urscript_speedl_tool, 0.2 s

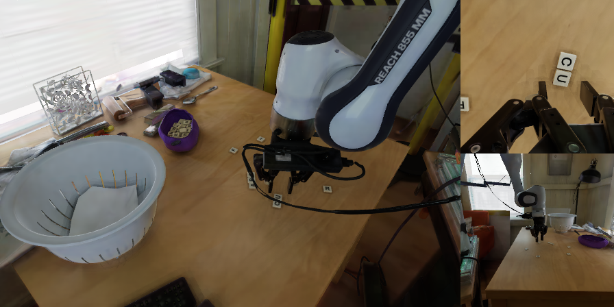R 121 491 472, -2 100 1, -100 -2 3, 42. Camera 521, 1 64 77, 100 -1 0

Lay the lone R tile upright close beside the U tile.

speedl(in_tool([-0.015, -0.134, -0.043, -0.03, -0.03, -1.49]), a=5)
rq_move(132)
